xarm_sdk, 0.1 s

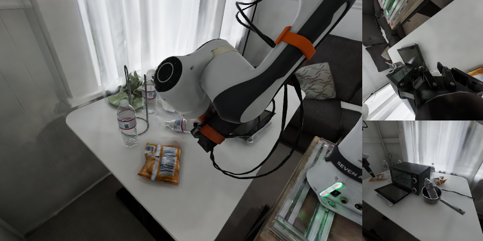R 354 150 130, -3 -65 -76, 24 73 -64, 44. Camera 135 572 530, 52 -57 -63, -69 -72 7
arm.set_servo_cartesian([354.3, 149.9, 129.8, -140.0, 7.8, 168.0])
arm.set_gripper_position(424)

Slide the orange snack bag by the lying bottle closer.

arm.set_servo_cartesian([385.7, 173.8, 114.9, -147.4, 9.4, 161.9])
arm.set_gripper_position(479)
